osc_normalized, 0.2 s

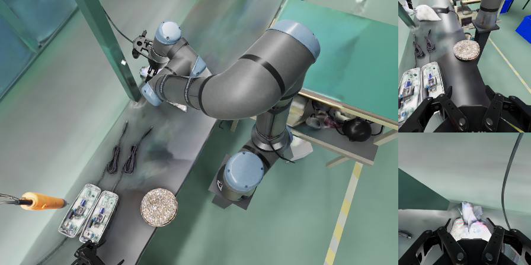R 498 -537 79, 34 6 -94, 17 -99 0, 87. L 264 106 84, -15 -55 -82, -96 27 0, 87. Camera 49 -90 1073, 15 -29 -95, -89 -46 0

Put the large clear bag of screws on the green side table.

[0.008, 0.003, -0.025, 0.000, 0.000, 0.000, -1.00, 0.000, 0.000, 0.000, 0.000, 0.000, 0.000, -0.99]
